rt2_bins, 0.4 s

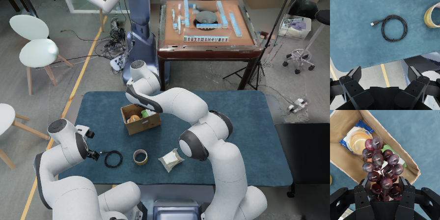R 596 167 218, 2 -3 -100, 92 -40 3, 50. L 229 431 249, 0 1 -100, -22 -97 -1, 85. Camera -101 7 1182, 56 4 -83, 3 -100 -2

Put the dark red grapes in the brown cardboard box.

0 128 128 129 128 128 128 221 128 128 128 128 128 128 1
